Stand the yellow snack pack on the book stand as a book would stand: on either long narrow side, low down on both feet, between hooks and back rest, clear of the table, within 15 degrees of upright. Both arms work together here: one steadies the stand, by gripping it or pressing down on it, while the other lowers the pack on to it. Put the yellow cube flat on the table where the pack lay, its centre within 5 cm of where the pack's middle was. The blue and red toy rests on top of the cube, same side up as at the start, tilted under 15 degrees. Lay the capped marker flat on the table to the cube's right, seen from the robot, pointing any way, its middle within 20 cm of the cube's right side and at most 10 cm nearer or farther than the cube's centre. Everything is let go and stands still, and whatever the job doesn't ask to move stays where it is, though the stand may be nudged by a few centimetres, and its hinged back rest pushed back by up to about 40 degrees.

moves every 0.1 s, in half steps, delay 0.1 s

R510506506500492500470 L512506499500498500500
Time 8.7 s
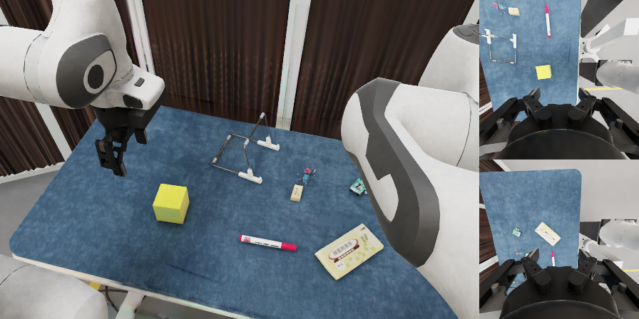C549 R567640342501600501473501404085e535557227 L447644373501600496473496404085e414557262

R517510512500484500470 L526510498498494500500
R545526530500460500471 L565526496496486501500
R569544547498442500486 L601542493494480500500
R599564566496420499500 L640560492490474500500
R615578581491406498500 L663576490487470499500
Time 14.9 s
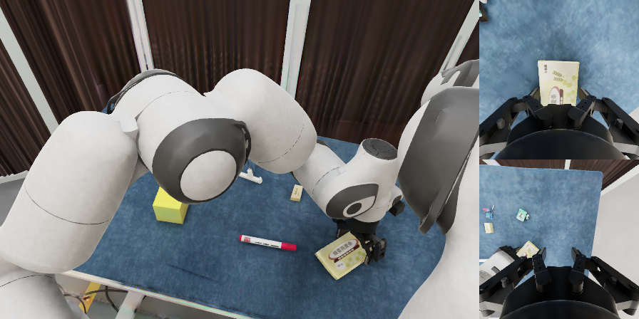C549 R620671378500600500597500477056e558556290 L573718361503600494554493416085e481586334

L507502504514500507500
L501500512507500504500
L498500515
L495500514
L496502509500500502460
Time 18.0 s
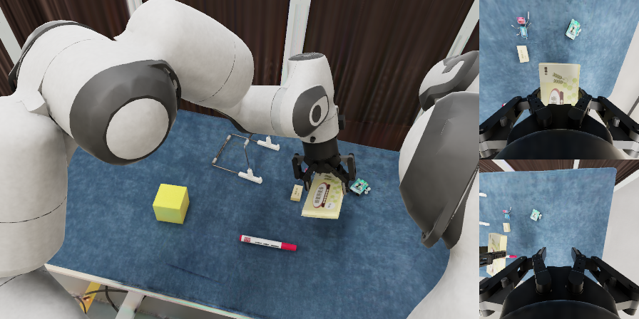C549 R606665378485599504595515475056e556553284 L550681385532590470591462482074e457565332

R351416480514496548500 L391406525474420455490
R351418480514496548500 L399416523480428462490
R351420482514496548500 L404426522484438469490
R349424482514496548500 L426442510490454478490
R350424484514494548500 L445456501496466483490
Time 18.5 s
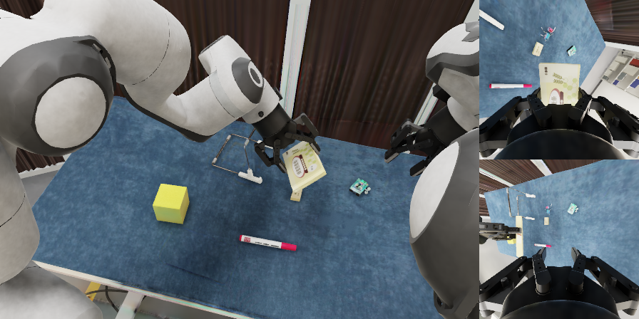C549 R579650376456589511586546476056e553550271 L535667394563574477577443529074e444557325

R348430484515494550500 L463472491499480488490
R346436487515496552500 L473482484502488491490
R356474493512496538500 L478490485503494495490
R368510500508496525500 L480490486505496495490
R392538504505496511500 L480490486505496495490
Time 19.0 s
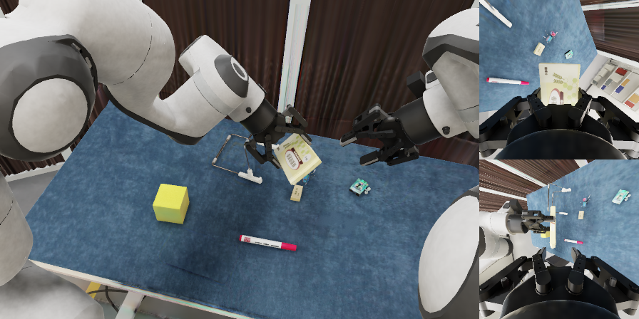C549 R551641375433573517570569481056e551549262 L533665395567572480573442535074e441555322

R414552511505496505500 L480490486505496495490
R437552514 L480492486503496497490
R452546516 L483494488
R467538516 L489498490
R474534519 L497500495
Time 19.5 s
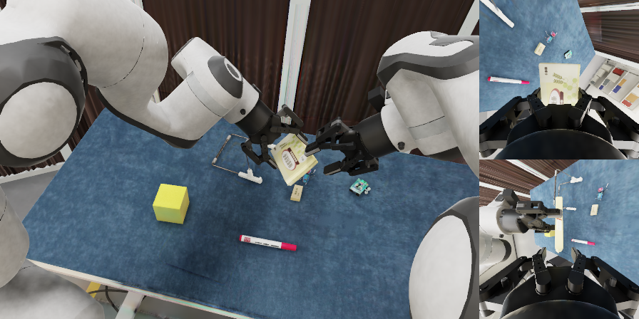C549 R538649375432571517569570482056e550549262 L531663393568571483572440535074e439554319

R482524519
R490518517 L505504503
R494512516 L505504505
R496508516 L505504505
R496508516502498501460 L505504505
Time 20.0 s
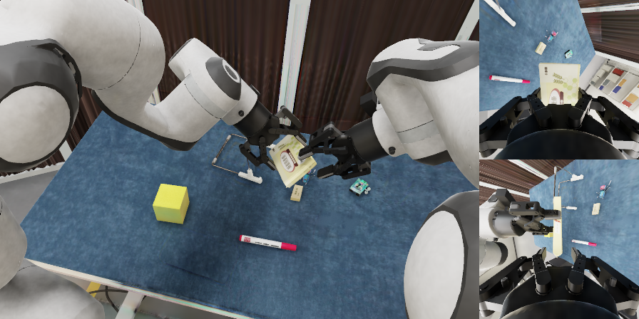C549 R537651375432571517569570482056e550549264 L530663392568571483572440535074e439553318

R496508516502498501460 L505504505
R498508515502498500460 L505504505
R499506513500498500460 L505504505
R500502510500500500475 L505504505
R504502507500500500481 L505500503
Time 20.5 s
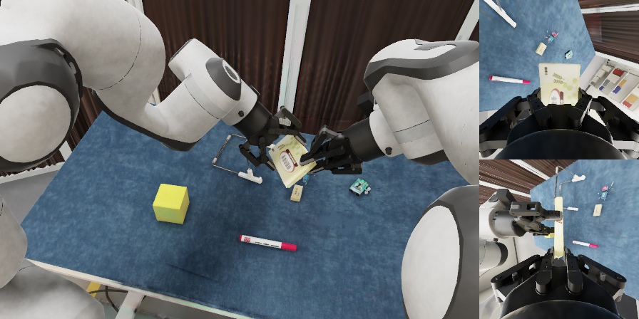C549 R536652377432571517569571483019e550549265 L530664393568571483572440535074e439554318

R506500507500500500481 L507498502
R505500505500500500481 L506498500
R505500503 L506498499
L505498497
L503498495
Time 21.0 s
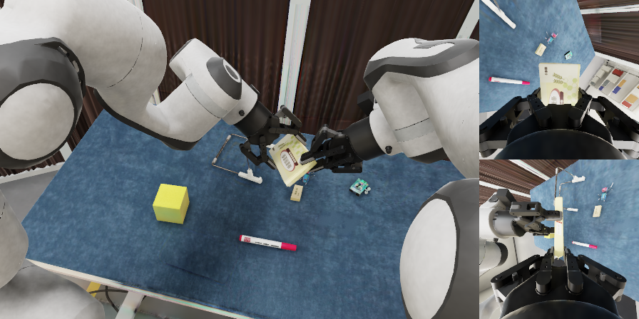C549 R536652377432571517569570483019e550549266 L531664394568571483571440535074e439554319

L503496495
L501496496
L500496494
L500498494
L500498494
L500498494
L501498496
L501498496
L501498496
L499498496500500500514
L499498496500500500511
L499498496500500500511
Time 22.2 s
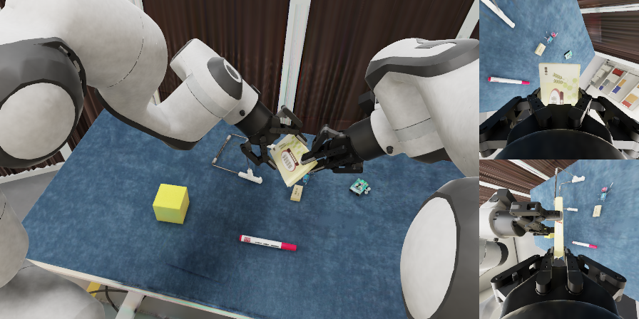C549 R536652377431571517569571483019e550549266 L531664393569571482571440535079e439554319

L498498500500500500506
L492502510
R498494499 L488502511503496503500
R498494499 L488502511503496503500
R497494497 L490502511503496503500
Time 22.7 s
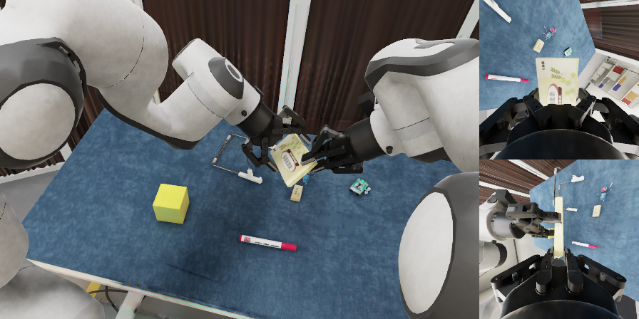C549 R537653378431571517569571483019e550549267 L532663392569570481571439535085e439554319

R497494497 L492504508
R497496497 L493504504
R497496497 L494504500
R497496497 L485494500
R497496497 L478484501
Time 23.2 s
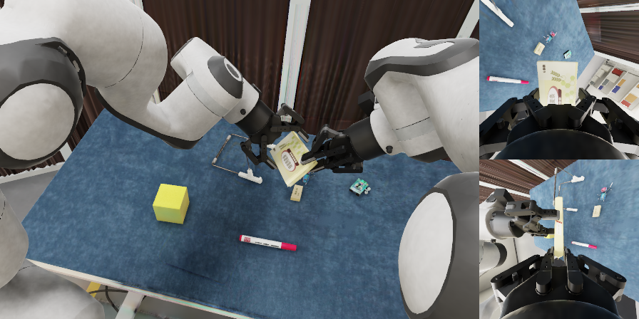C549 R537652378431571517569571483019e550549267 L531663393569571483571439536085e439554319

R499496496 L451460508
R499496496 L429440514
R499498496 L417442523505518505460
R499500496 L415456530510534508460
R496506501501502496490 L426486541522562513460
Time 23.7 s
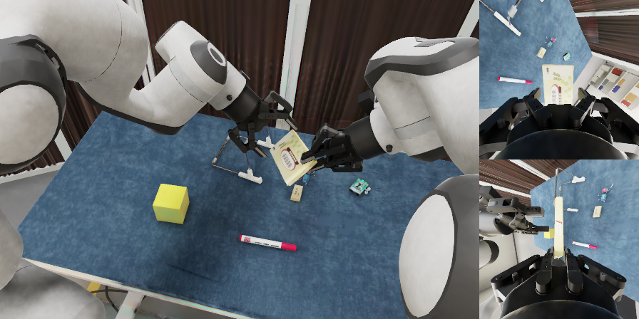C549 R536652378431571517569571483019e550549267 L521655398567572482574440531069e436553317

R496512507502504491490 L440510556529584517460
R490528527505510480490 L452534574533600518460
R483540541507516469490 L463552590534606520460
R474556560510522456490 L466566601532610521472
R465568575510526448490 L466572605532612523486
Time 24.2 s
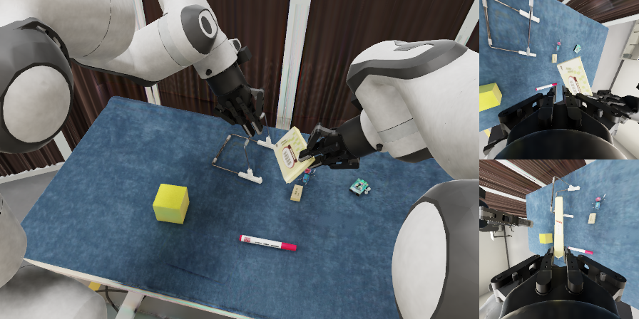C549 R535656384443579525577561483019e548549268 L508656407541586470582451471002e437555324

R463578583512530441490 L463572608532612519500
R466590589512530439490 L463568606533614517500
R473594591510528442490 L459568609538618503500
R483582572506520459490 L475550581524586498499
R493572564502518468490 L468554586526588489499
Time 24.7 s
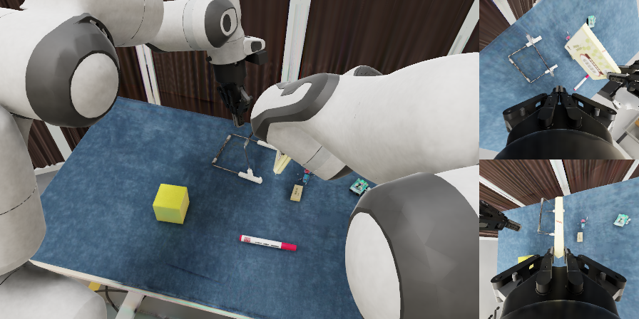C549 R527667398482589541591531473019e543551276 L499666424513596475546471416001e441563338

R500560558504514474490 L475540564516562492499
R504542549503514481490 L481532548511542495499
R496538550504514483490 L472544561516558492499
R493542547503512479490 L482538552515550492499
R496540542503512481490 L487536540509536494499
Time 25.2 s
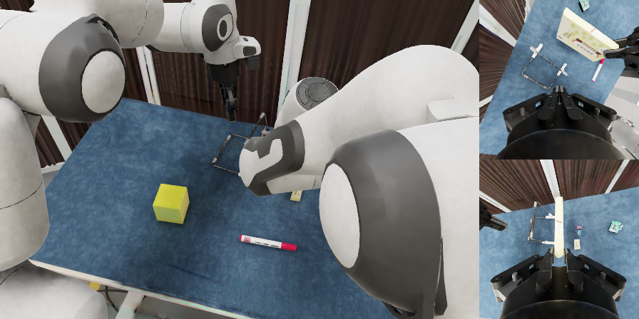C549 R526673404498590544593519467019e540553287 L494670433512598482512481403001e441565342

R492552549504514476490 L477550557516556490499
R495552553506514474490 L483544549515550492499
R485570565505514472490 L476570562523572486499
R478586576505512472490 L469594565529588484499
R473592575503510479490 L470634561522572488499
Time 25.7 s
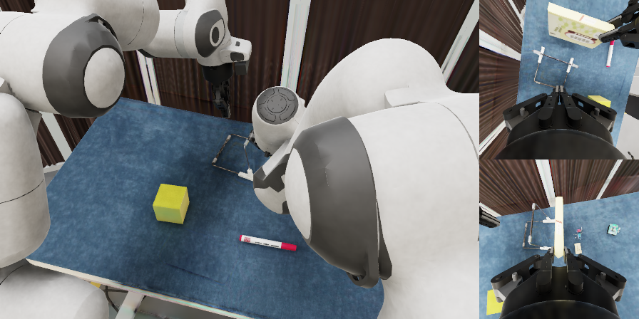C549 R521680409511587548592509461019e534557295 L490676442514599491477494403001e440569346

R474592568502506483490 L471664550511546493499
R487578555501504487490e427562570 L483666533503524497499
R499558544501502489490e445550551 L498654523500514500499
R509536535502504491490 L504616517500510500499
R513520526503504495490 L508580516500508500499
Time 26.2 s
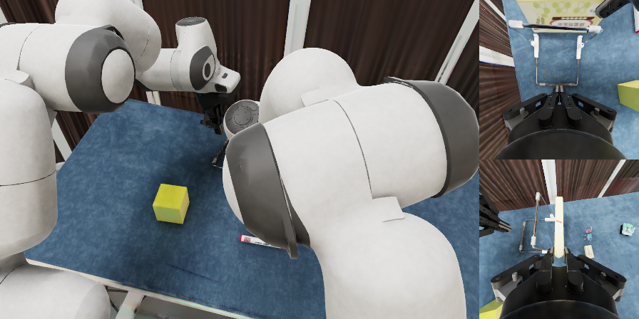C549 R515691415517587547592504461019e523565304 L486701446516599493461499408001e439577355

R514512521503504495490 L509546518500508500499
R513510517503504497490 L506524517500508500499
R512512516501504498490 L506516517502508500499
R512514516 L505516513500508500499
R512516514 L505518511500508500499
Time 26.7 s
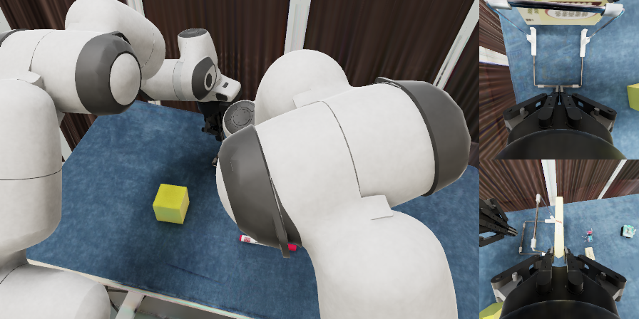C549 R516691416517586548592504460019e522566305 L486704447516598493461500408001e439580358

R507514513 L504520509500508500499
R504510509 L504520509
R499506504 L502518508
L500512506
R498496499 L499504504
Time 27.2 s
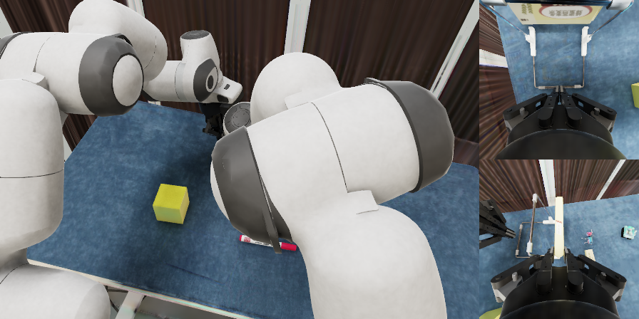C549 R517694418519586548591503459019e520568307 L487707448515599493458500409001e440582359

R499494496
R501494496 L500494498
R501496496 L499494496
R501496496 L499494494
R501496496 L499496494
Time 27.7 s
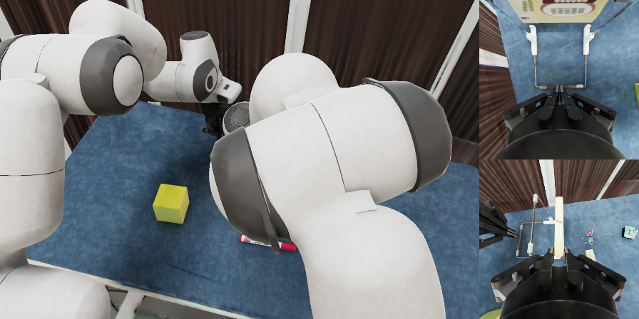C549 R517693418519586548591503459019e520568307 L487708449516598493458500409001e439583360

R501496496 L499496494
R501496496 L499496494
R501496496 L497496495
R501496496 L497496495
R501496496 L497496497
R500498494 L497496497
R500498494 L497496497
R502500493 L497496497
R502502493 L497496497
R501502496 L497498497
